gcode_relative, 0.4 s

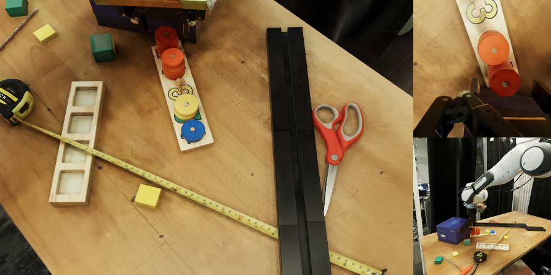R 717 1 71, 0 0 -100, -56 83 0, 60. Camera 406 -336 568, 35 29 -89, 61 -79 -2

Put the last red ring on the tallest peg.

G91 G1 X-3.9 Y-5.7 Z36.1 A0.1 B-0.1 C-0.1 S64.1
